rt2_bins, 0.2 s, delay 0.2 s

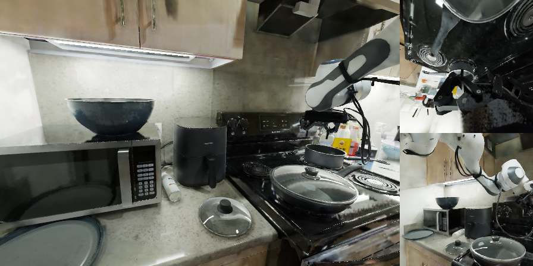R 601 -374 208, 21 -39 -90, 85 52 -3, 73. Camera 158 442 386, 88 -41 -24, -41 -91 3

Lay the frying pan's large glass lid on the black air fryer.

0 116 151 125 116 125 106 39
